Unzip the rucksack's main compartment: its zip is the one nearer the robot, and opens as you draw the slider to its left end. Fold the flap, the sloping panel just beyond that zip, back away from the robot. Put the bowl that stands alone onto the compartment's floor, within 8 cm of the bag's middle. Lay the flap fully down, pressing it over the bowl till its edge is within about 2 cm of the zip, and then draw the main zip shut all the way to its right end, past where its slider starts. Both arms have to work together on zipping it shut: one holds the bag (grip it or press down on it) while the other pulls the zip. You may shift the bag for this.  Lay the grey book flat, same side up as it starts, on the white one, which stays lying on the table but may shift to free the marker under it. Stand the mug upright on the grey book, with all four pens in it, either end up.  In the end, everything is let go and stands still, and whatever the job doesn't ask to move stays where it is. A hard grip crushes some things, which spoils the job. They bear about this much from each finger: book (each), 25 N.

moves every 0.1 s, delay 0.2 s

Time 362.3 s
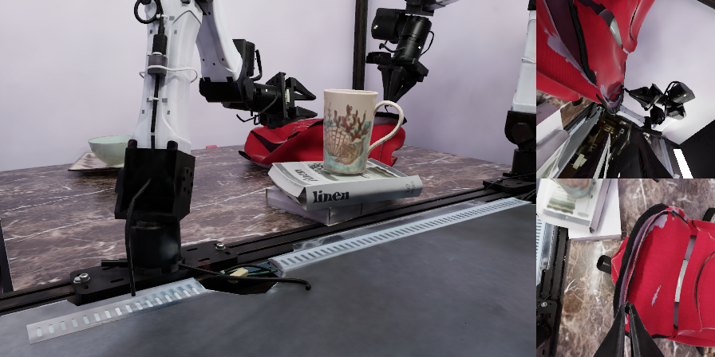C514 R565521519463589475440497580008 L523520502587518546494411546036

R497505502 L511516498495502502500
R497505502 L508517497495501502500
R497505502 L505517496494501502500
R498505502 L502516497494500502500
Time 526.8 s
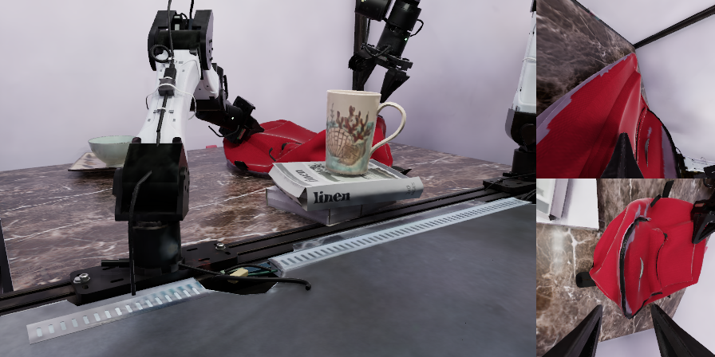C514 R553514516465592518436462567063 L493540550564536568549413500000

R499503500 L497522495492498502500
R500503500 L497522495492498502500
R500503500 L497523495492498502500
R500503500 L498523495492498502500
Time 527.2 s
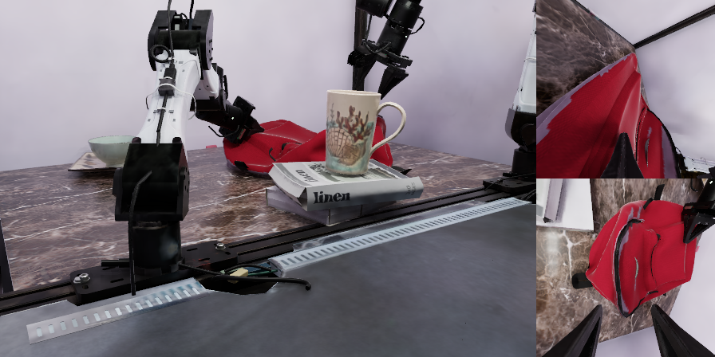C514 R553514517463591519437460567063 L493540550564536568549413500000

R500503500 L497523495492498502500
R500503500 L497522495492498502500
R500503500 L497523495492498502500
R501503500 L497523495492498502500
L497523495492498502500
L497523495492498502500
R500500500 L500500500500500500500
hold
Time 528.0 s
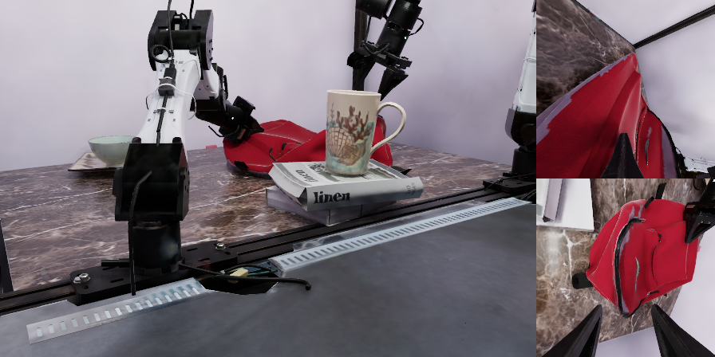C514 R553515517464591519436461567063 L493540550564536568549413500000

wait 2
R495507505504501499500
R489515510508503499500
R488524508508502496500
R489529505507501494500
R490524503504499495500
R491519504502499495500
R490509506500499497500
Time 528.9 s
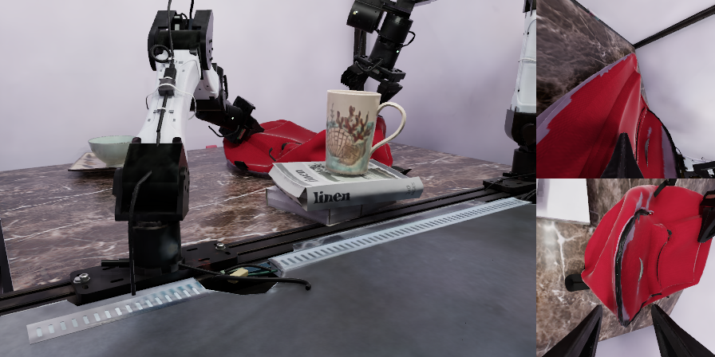C514 R550524518472593524433463564063 L493540550564536568549413500000

R489502509500498498500
R487493511
R485485513501499501500
R487483515
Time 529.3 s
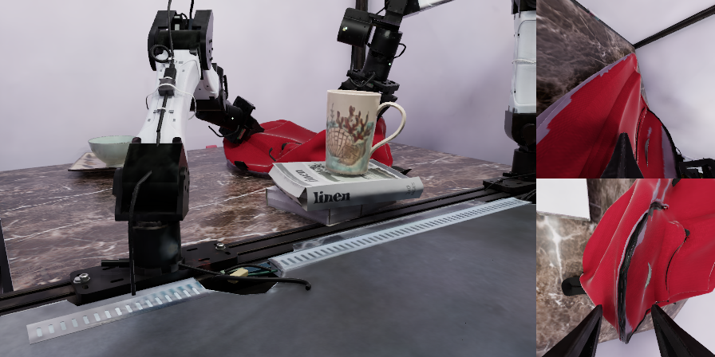C514 R548529518476594523430467564063 L493540550564536568549413500000

R489485515
R488485516
R485482518501500502500
R482478520502501504500
